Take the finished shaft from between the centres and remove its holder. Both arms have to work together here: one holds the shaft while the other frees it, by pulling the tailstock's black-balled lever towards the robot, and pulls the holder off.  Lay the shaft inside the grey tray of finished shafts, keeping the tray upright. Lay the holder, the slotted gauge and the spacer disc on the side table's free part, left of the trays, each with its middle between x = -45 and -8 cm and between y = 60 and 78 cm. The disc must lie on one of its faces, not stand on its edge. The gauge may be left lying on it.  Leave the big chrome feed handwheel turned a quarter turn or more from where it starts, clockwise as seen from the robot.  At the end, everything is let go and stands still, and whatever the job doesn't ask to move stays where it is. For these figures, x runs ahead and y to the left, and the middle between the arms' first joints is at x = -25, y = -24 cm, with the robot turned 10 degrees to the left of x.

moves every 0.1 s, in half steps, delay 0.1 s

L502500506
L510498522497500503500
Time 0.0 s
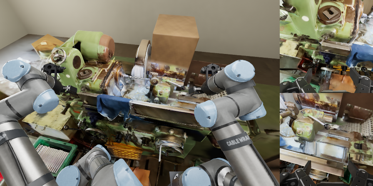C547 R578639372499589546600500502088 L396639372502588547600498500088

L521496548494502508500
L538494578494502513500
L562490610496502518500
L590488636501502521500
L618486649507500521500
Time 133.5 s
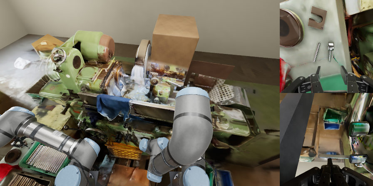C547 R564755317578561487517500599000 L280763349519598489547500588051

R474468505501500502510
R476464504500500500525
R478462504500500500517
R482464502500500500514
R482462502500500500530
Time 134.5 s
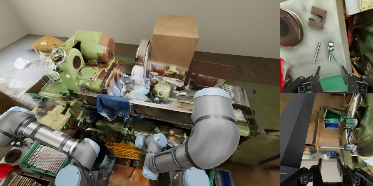C547 R559745318578561487517500599040 L280763349519598489547500588051

R496494501
hold
hold
hold
hold
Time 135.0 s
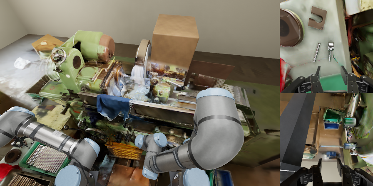C547 R558745318577562487517500599040 L280763349519598489547500588051

hold
hold
hold
hold
hold
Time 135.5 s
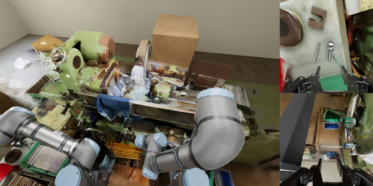C547 R558745318577562487517500599040 L280763349519598489547500588051

hold
hold
hold
hold
hold
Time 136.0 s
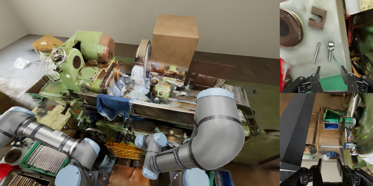C547 R558745318577562487517500599040 L280763349519598489547500588051

hold
hold
hold
hold
hold
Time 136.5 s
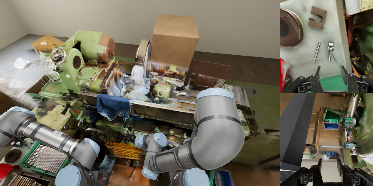C547 R558745318577562487517500599040 L280763349519598489547500588051

done
